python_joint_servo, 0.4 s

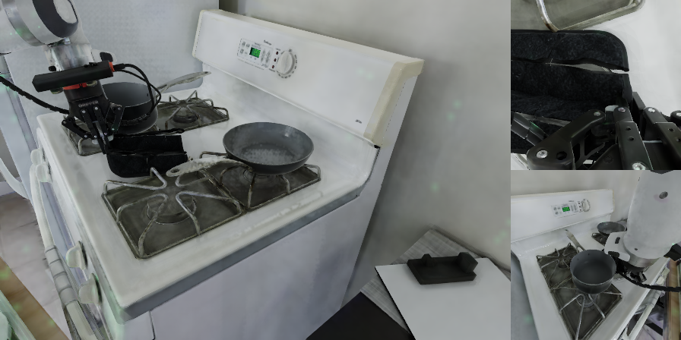R joints -42 -4 77 -144 -17 132 -12, 368 184 49, 1 -33 -94, -84 51 -18, 9. Camera 68 -461 420, 68 50 -55, 62 -78 6
arm.servo_j([-0.740, -0.073, 1.337, -2.518, -0.295, 2.312, -0.201])
arm.gripper.move(0.009)

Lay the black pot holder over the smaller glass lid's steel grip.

arm.servo_j([-0.758, -0.037, 1.351, -2.516, -0.323, 2.329, -0.169])
arm.gripper.move(0.000)
